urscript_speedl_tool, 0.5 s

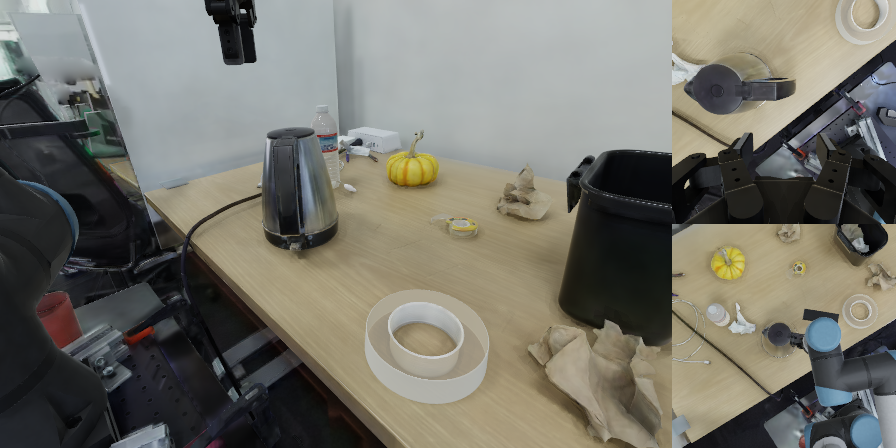R -114 -9 444, -2 100 1, 1 1 -100, 59. Camera 296, -2 46 89, 100 5 0

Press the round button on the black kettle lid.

speedl(in_tool([0.015, -0.046, 0.018, 0.00, 0.02, 0.00]), a=5)
rq_move(255)
